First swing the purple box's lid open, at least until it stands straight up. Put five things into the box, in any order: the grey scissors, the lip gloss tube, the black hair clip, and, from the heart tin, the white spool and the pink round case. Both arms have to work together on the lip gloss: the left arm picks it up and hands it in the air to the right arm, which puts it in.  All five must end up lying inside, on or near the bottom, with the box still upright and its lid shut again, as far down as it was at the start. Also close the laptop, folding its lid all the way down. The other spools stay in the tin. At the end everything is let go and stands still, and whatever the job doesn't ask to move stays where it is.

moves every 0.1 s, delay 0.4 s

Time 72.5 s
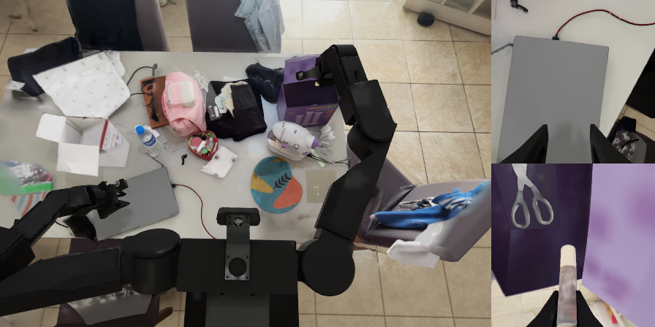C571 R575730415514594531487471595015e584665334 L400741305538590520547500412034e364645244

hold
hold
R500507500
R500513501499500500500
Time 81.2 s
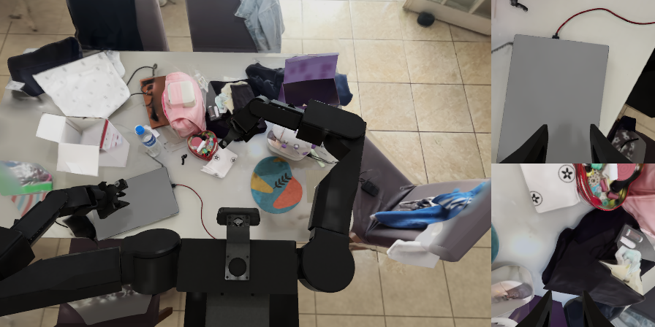C571 R493742368483596523429472565026e571678340 L400741305538590520547499412034e364645245

R474515501500495501500
R466521498499493502500
R474514494498495501500
R478513498498497501500
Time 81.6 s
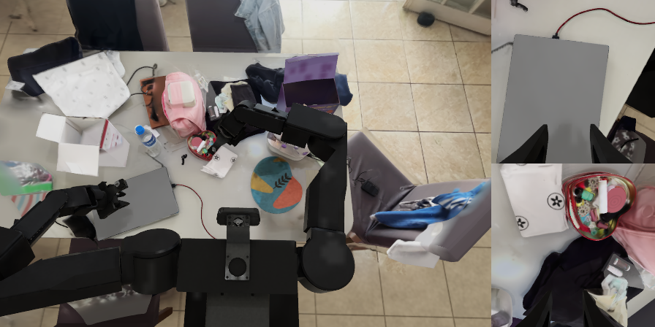C571 R482748367479596521424471558026e561685342 L400741305538590520547499412034e364645245

R476516502500495501500
R471522499499495501500
R478515494498496500500
R487516498
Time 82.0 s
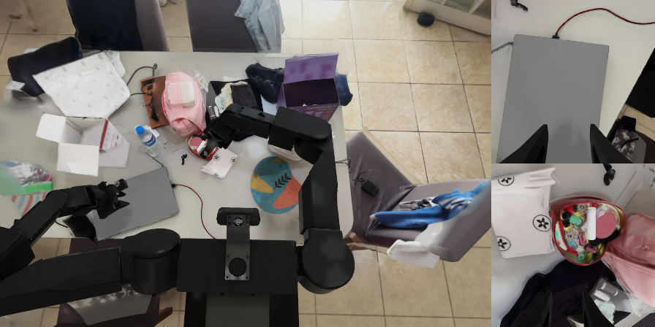C571 R472754366476595518420470552026e552690343 L400741305538590520547499412034e364645245

R492519503500500499500
R493522502
R490518498499499499500
R491513499
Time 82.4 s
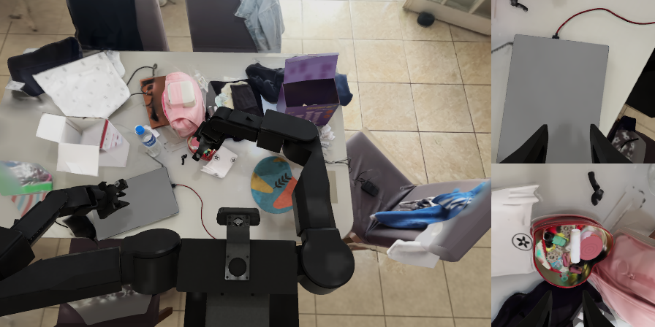C571 R463759365472595516417468546026e543693343 L400741305538590520547499412034e364645245

R496510501
R498511501
R498511501
R497511500
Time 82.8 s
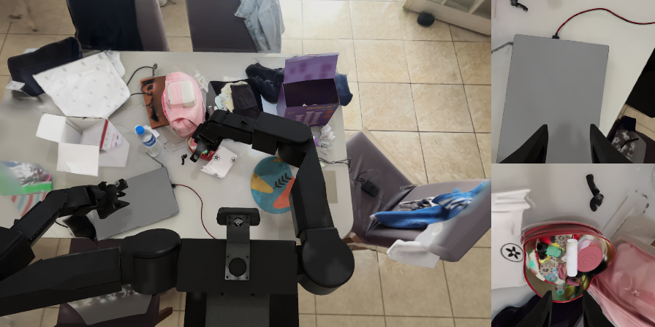C571 R459765366472595515417468546026e540695342 L400741305538590520547499412034e364645245

R496510500
R497510500
R498507500
R500505499
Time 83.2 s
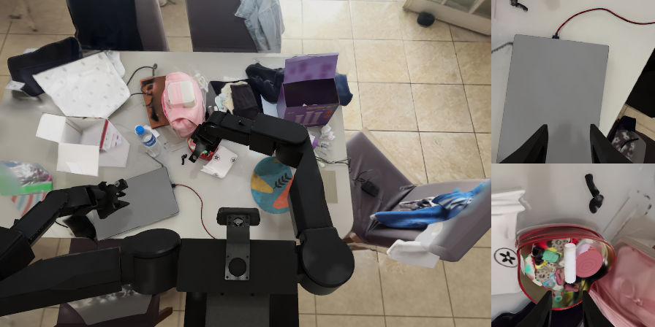C571 R458768367472595515417468546026e537696342 L400741305538590520547499412034e364645245

R500503500
R500503500
R500503500
R500503500
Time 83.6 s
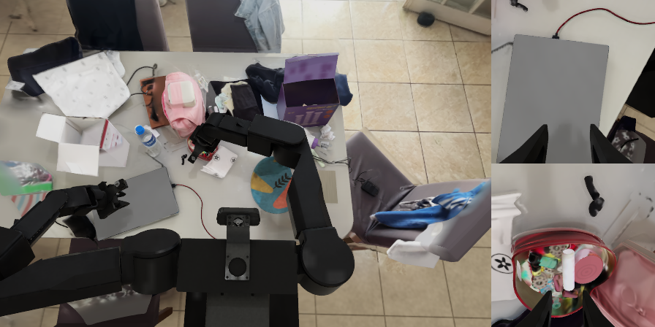C571 R457770367472595515417468546026e536696342 L400741305538590520547499412034e364645245

R500502500
hold
hold
hold
hold
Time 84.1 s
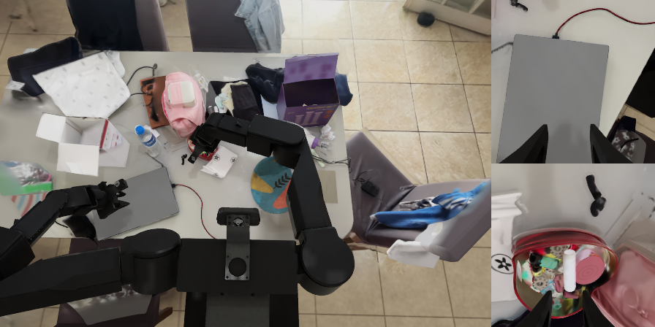C571 R457770367473595515417469546026e535696342 L400741305538590520547499412034e364645245

R499503500
R498505501501499500500
R497510501
R496514500
R498512499
R498510499
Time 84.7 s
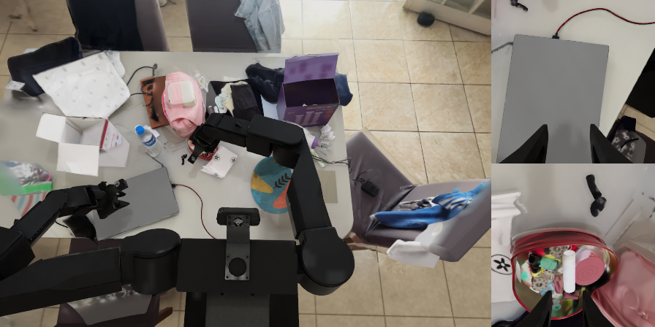C571 R457771367473595516417469546026e534696341 L400741305538590520547499412034e364645245

R498509501
R498510501
R499510500
R499509500
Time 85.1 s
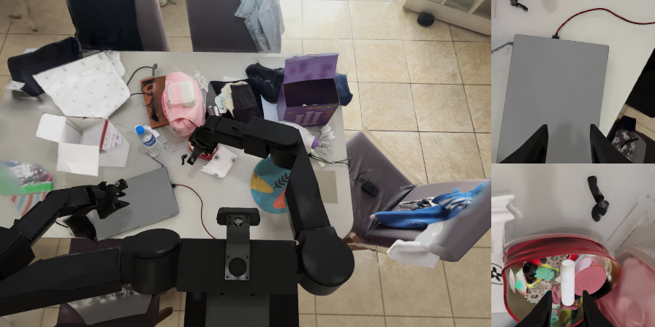C571 R455775367473595516416469545026e532698341 L400741305538590520547499412034e364645245

R499508500
R499507499
R499506500
R500504500
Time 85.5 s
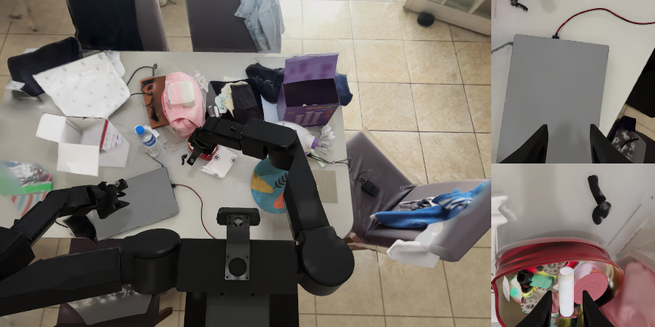C571 R454778368473595516416469545026e530699340 L400741305538590520547499412034e364645245

R501502499
R501501499
R500502498
R500502499
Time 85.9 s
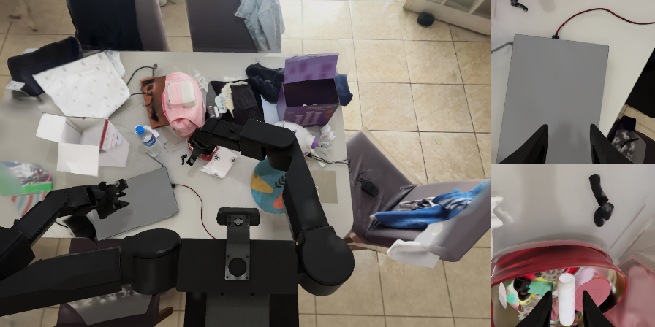C571 R454780368473595516416469545026e529699340 L400741305538590520547499412034e364645245

R500501499
hold
hold
R500501500
R500502500
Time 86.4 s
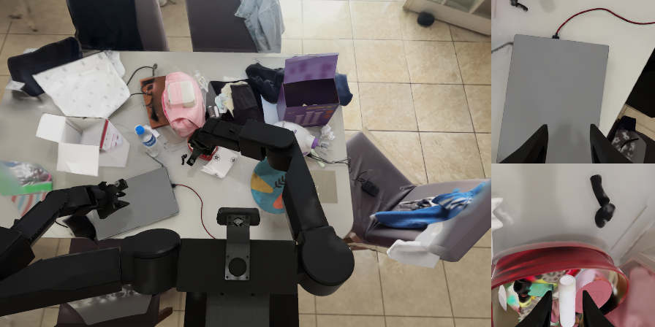C571 R454780368473595516416469545026e529700340 L400741305538590520547499412034e364645245

R500502500500500500495
R500501500500500500495
R500500501500500500494
R500500501500500500494
R500500501500500499494
R499500500500499500494
R499499500500499500495
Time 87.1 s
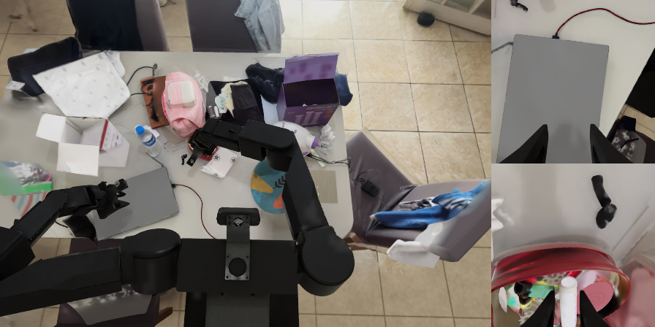C571 R454781368473595515417469545020e529700340 L400741305538590520547499412034e364645245

R501499501500500500495
R500499501500500500495
R500499501500500500495
R500499501500500500495
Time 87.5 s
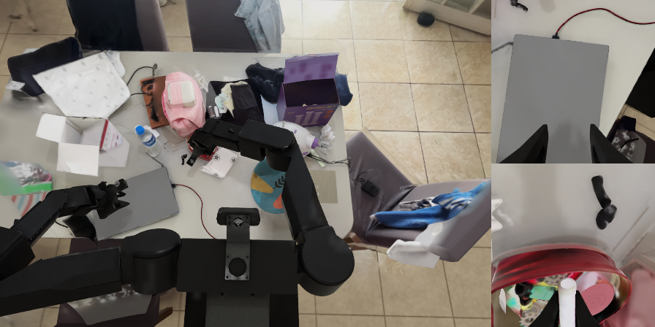C571 R453781368473595515416469545012e528700340 L400741305538590520547499412034e364645245

R500499501500500500507
hold
hold
hold
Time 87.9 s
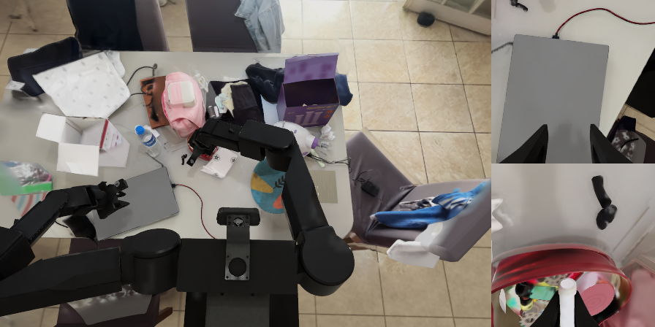C571 R453781368473595515416469545011e528700340 L400741305538590520547499412034e364645245

R502495499
R503489498
R508476497
R511463497
R522454503502503502500
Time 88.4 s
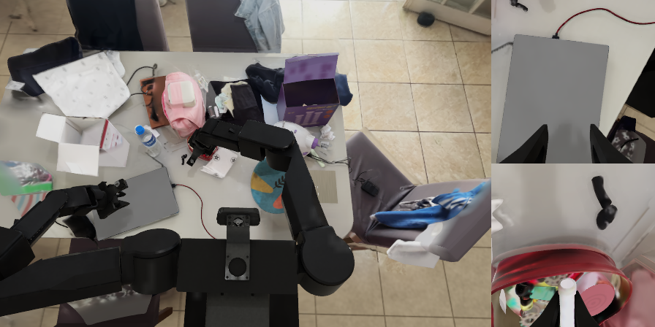C571 R454781368473595515416469545011e529700340 L400741305538590520547499412034e364645245

R529454503502506501500
R537456501502508501500
R542455503502509501500e553494502
R545454504503509501500
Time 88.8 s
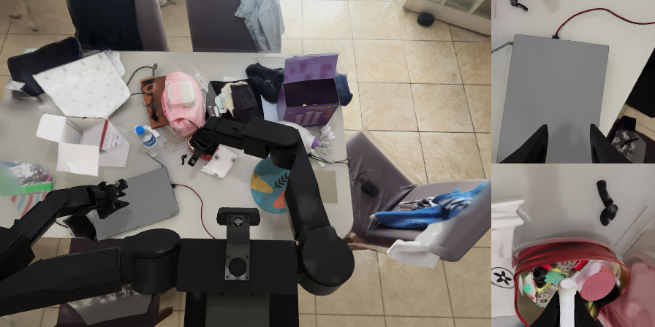C571 R458774366476596515416472547011e534697341 L400741305538590520547499412034e364645245

R545454505503510501500
R545454505504509500500
R546455504504509500500
R543466505504508499500
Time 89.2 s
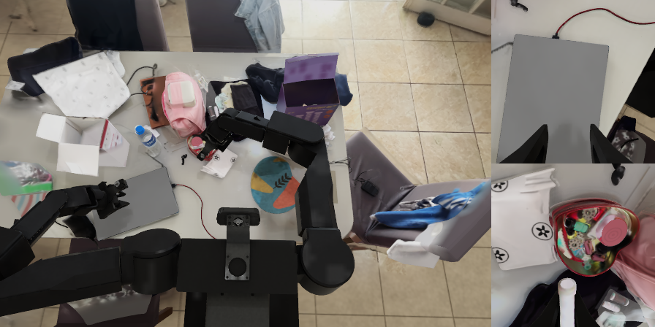C571 R473760365480596518423474558011e551694342 L400741305538590520547499412034e364645245

R540477505503506498500
R535482504501505499500
R536484508502506499500
R539487512502507499500
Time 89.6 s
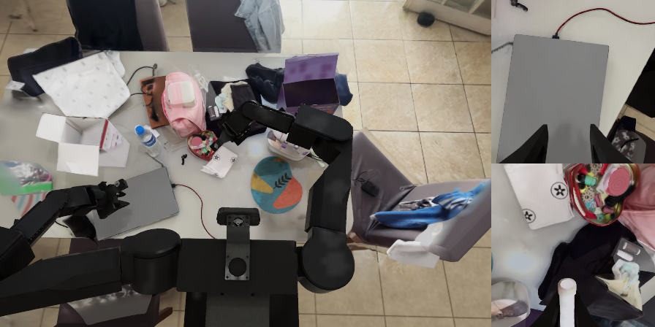C571 R490744367484596523433472569011e568685341 L400741305538590520547499412034e364645245

R540490512502507499500
R526493507501504499500
R525492507501504499500
R529491509502505499500
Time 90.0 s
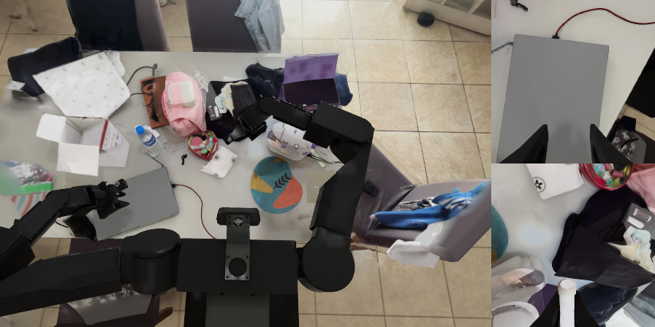C571 R503738370487596525439473574011e579679337 L400741305538590520547499412034e364645245

R540490514502508499500
R532492511502506499500
R528492511502505499500
R530491513502506500500
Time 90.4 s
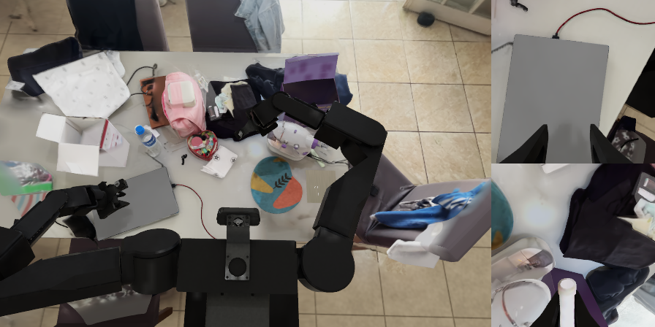C571 R514736373490596526444473578011e586678334 L400741305538590520547499412034e364645245

R540489517502509500500
R533490514502508500500
R529489514502506500500
R530489514502506499500
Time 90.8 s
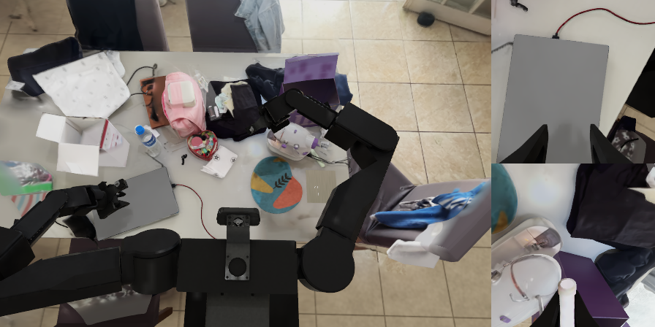C571 R524735376494596527448473581011e592676331 L400741305538590520547499412034e364645245

R538486518503509499500
R531488514503507500500e515499490
R530489513502507500500e514501490
R531490513502507501500
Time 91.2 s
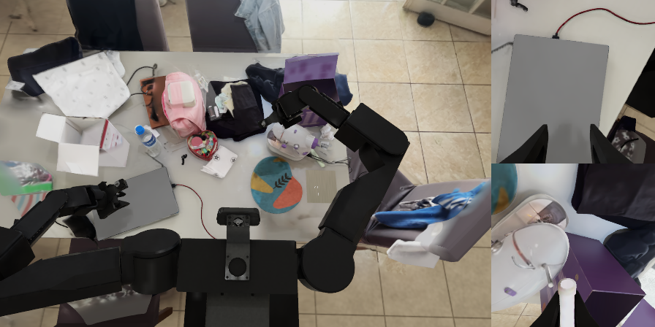C571 R536735379497596528454474585011e598675327 L400741305538590520547499412034e364645245

R540491516502509500500
R532493511501508500500
R528494513501507501500
R529495517501507500500
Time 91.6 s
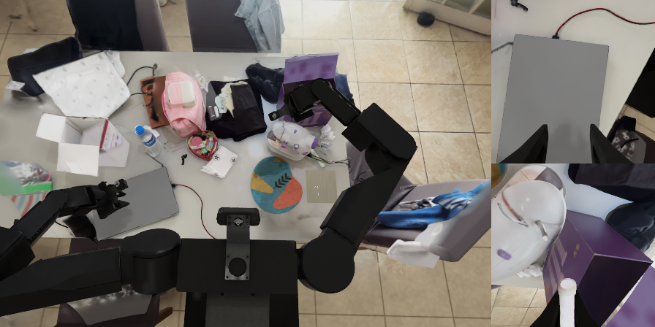C571 R546731384501595530460473587011e601674325 L400741305538590520547499412034e364645245

R535494521502509500500
R530499526502509500500
R522503531502509501500e489497508
R515510531500508501500e482497513
